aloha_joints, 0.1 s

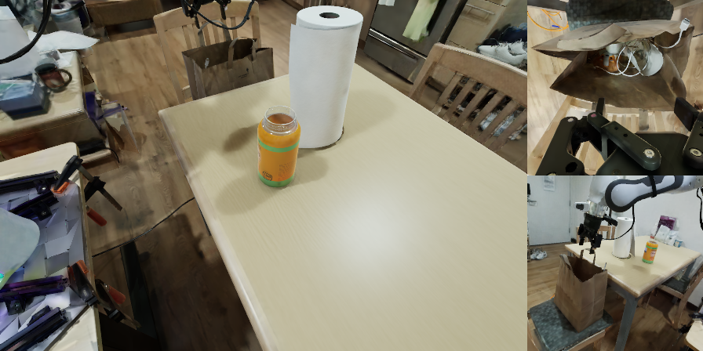R joints 27 44 11 -72 -9 125 -49, 650 450 158, 13 9 -99, -99 2 -13, 87. Camera 352 -438 487, 31 56 -77, 88 -48 1
[0.470, 0.768, 0.195, -1.256, -0.165, 2.184, -0.856, 0.99]

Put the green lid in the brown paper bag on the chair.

done
